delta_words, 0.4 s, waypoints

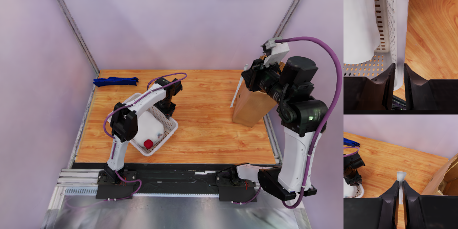R 255 448 432, -27 25 93, 96 -3 29, 8. L -27 844 491, -12 99 10, 66 0 75, 15. Camera 954, -1 86 51, 100 1 0

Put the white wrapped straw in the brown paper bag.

R right 45 up 61 near 9 tipaway 10 cw 8 tipleft 3 close 8 L right 3 up 3 away 1 ccw 4 close 15
